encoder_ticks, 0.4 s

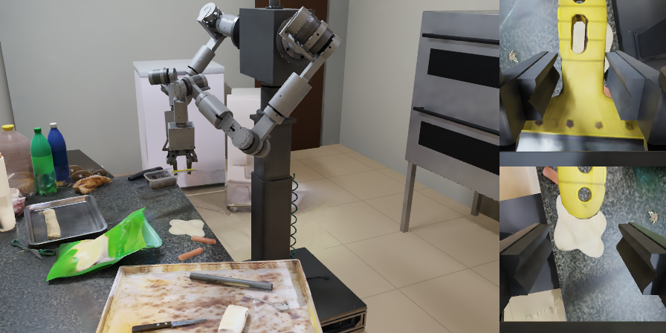R joints 135 -90 -117 -88 38 101 -21, 436 -31 273, 6 33 -94, 98 -18 0, 53. L joints 48 94 -48 -90 -41 98 27, 453 66 275, -6 -31 -95, -98 19 0, 37. Torso joints 224. Base. Camera 863 1676 890, -37 -86 -34, -92 39 0
3583,1029,714,1052,2479,3201,1810,53,2592,3119,1502,1027,1584,3162,2352,37,224,0,0,2048

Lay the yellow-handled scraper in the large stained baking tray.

3584,1037,724,1029,2488,3224,1815,55,2585,3100,1503,1010,1564,3169,2342,0,224,0,0,2048
